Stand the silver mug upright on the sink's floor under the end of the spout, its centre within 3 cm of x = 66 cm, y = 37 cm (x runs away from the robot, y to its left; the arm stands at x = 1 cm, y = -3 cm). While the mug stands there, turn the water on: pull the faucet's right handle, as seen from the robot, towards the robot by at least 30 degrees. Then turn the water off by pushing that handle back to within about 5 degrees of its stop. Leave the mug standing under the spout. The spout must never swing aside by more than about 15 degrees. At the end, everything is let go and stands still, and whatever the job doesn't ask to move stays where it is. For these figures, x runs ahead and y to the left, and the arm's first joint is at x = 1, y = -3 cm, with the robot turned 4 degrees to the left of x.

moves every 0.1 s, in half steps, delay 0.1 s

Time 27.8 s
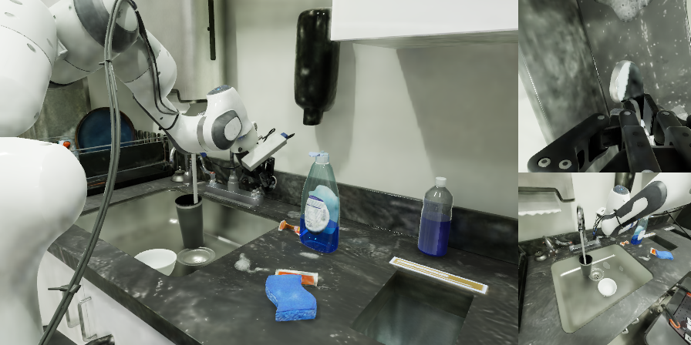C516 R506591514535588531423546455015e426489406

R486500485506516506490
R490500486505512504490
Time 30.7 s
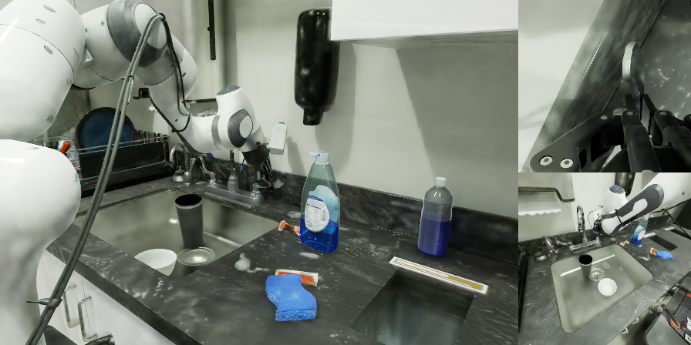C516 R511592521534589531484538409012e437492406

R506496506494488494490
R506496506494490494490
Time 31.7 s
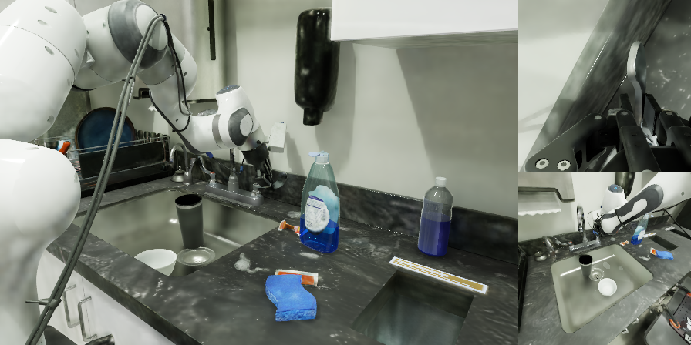C516 R511591522534589530484537409028e438493406

R491436471506512502500
R479408458503510503500
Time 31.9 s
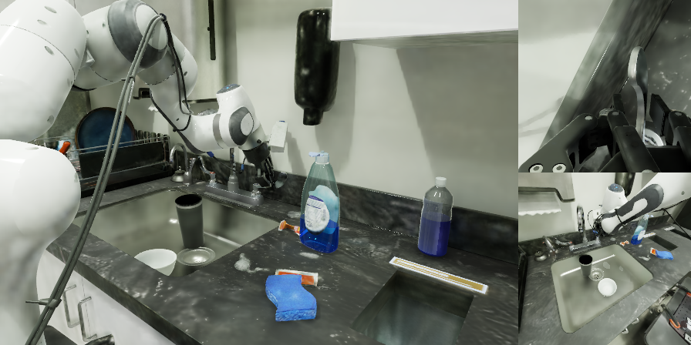C516 R512589522535588531484539409032e438492406

R460392439501510503500
R444388420501510504500
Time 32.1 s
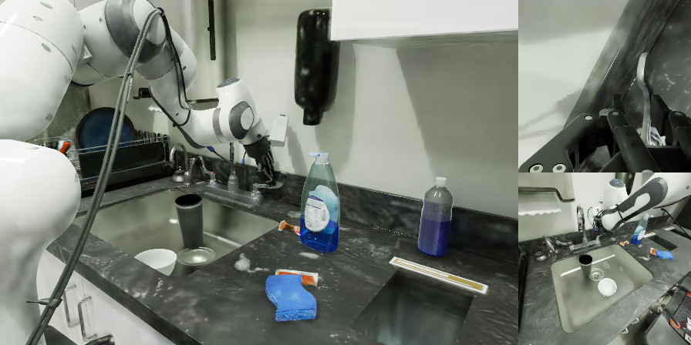C516 R512582523536587533484540410032e436488404

R440410413498510506500
R443432411495510507500
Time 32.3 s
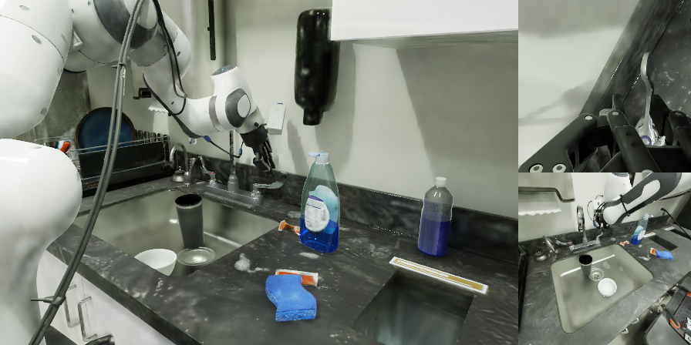C516 R509573520537587534484541410032e434482400

R456464422495510507500
R471486434495510507500
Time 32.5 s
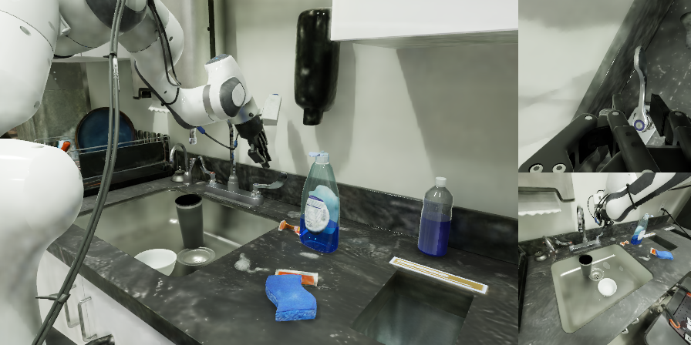C516 R506569517536587533484541410032e432478397

R479500446497510508500
R485506454496510505500
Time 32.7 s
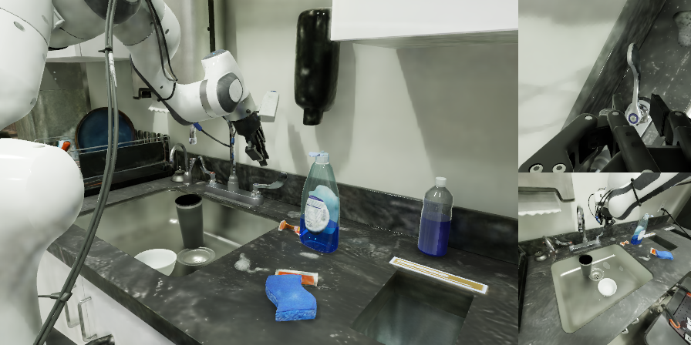C516 R505568516536587533484541410032e432476396

R487504459498510506500
R486502463498510506500
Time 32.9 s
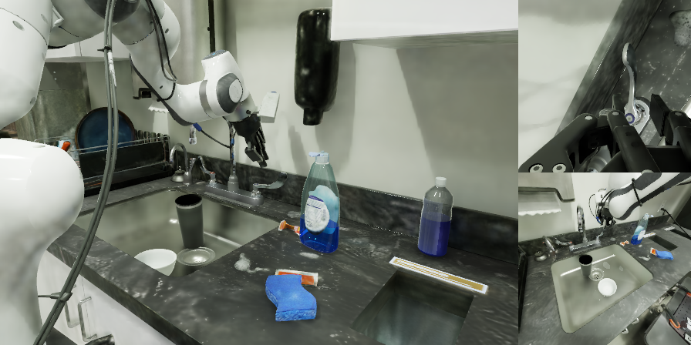C516 R505569515536588532483540410032e432476395

R487500466499508504500
R489502471497504503500
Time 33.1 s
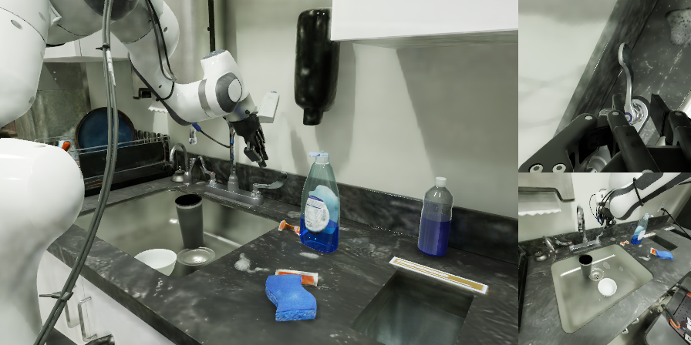C516 R505568513536588532481540411032e431474394

R493506478
R498506489
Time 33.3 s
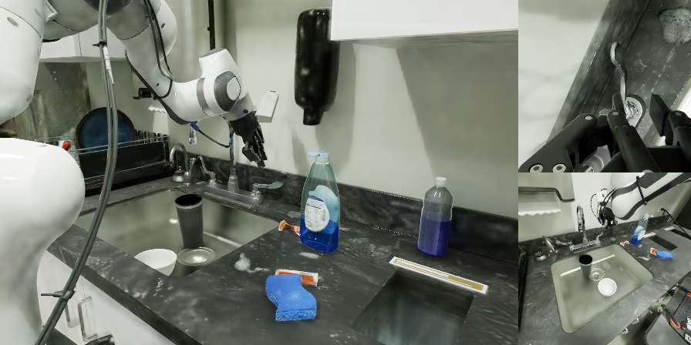C516 R504568511535588531479539410032e431473393

R501506496
R503504503
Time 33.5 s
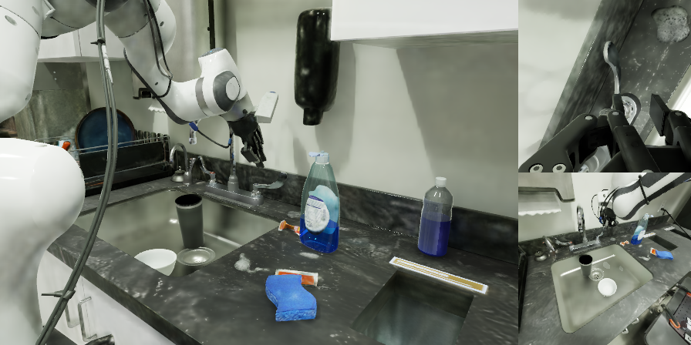C516 R503569510535589530479539410032e430473392

R504502506
R504500508
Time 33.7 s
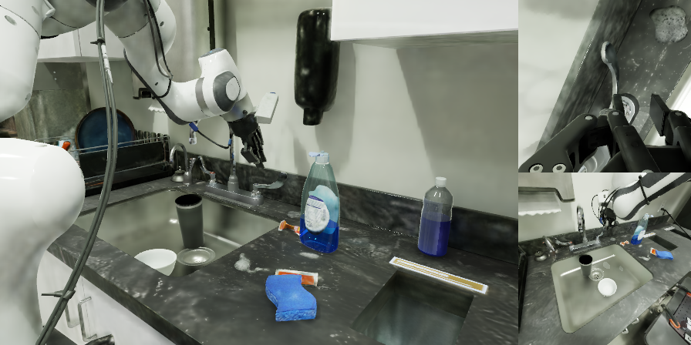C516 R503569510535589530479539410032e430473392

R504500508
R504500508
R504500508
R504500508
R504500508
R504500508
R502502505
R502504505
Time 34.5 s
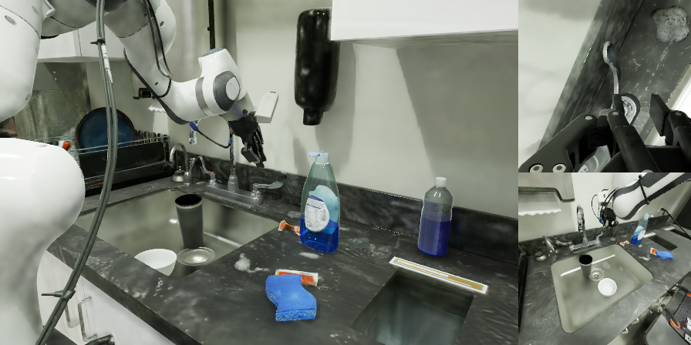C516 R503568510535589530479539410032e430473392

R503504503
R503502503
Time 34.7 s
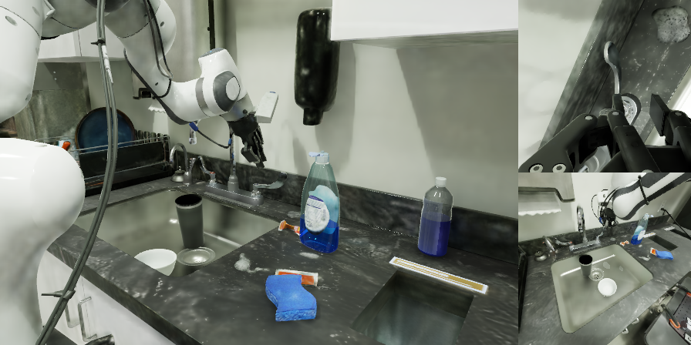C516 R503569511535589530479539410032e430473393

hold
hold
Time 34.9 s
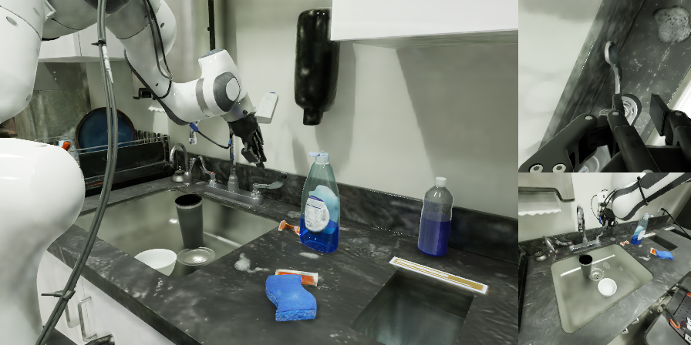C516 R504569511535589530480539410032e431473393

hold
hold
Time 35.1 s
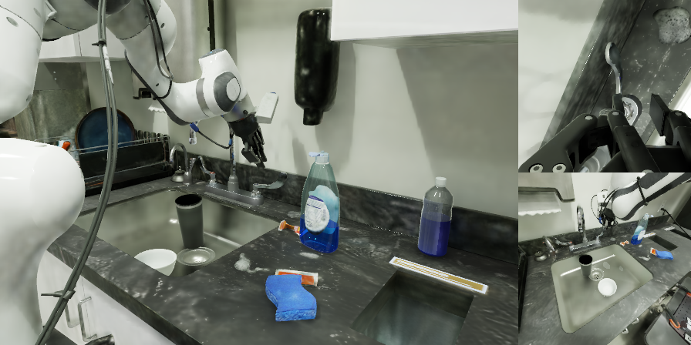C516 R504569511535588530479539410032e431473393

hold
hold
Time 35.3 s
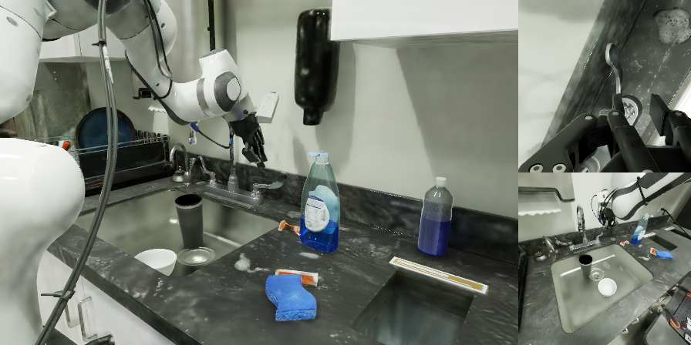C516 R504569511535588530479539410032e431473393

hold
hold
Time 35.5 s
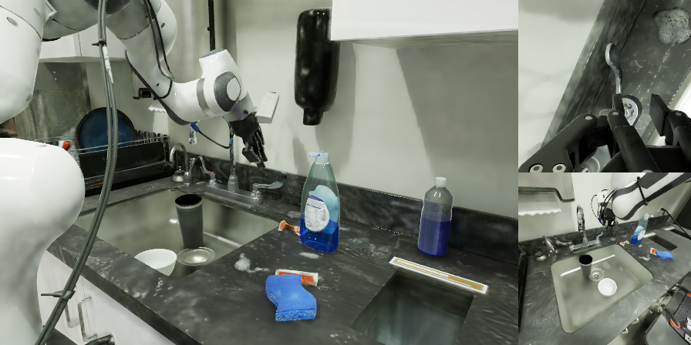C516 R504569511535589530479539410032e431473393

hold
hold
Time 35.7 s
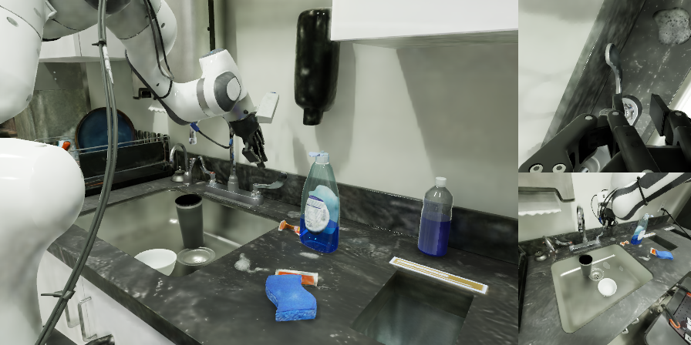C516 R504569511535589530479539410032e431473393

hold
hold
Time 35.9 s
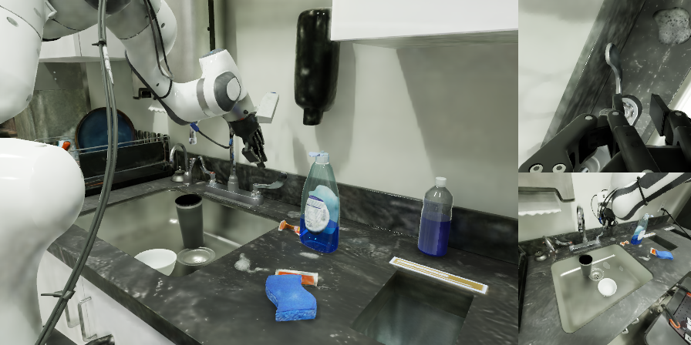C516 R504569511535589530479539410032e431473393

hold
hold
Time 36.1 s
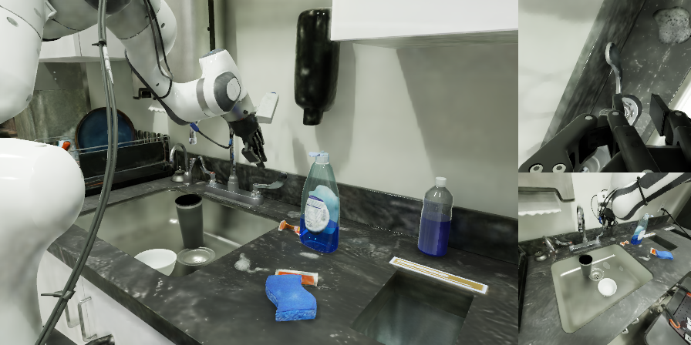C516 R504569511535589530479539410032e431473393

hold
hold
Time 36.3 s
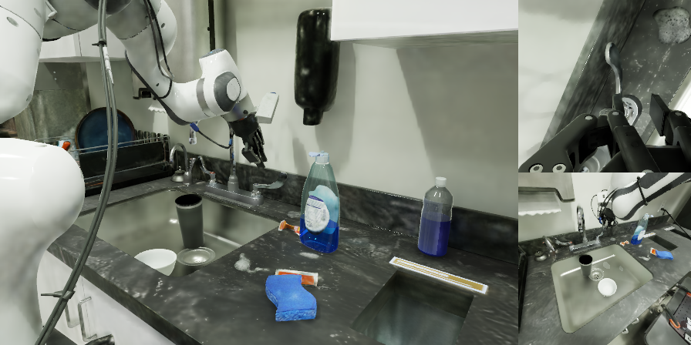C516 R504569511535589530479539410032e431473393

done
